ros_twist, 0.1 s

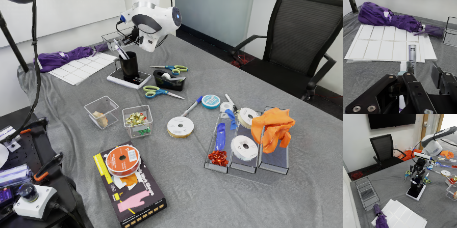R 646 250 179, -30 83 -47, 94 34 1, 30. Camera 234 -709 631, 42 61 -67, 80 -60 -4

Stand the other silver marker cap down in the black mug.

twist: {linear: {x: 0.005, y: -0.020, z: 0.019}, angular: {x: 0.00, y: 0.00, z: 0.00}}
gripper: {position: 0.030}
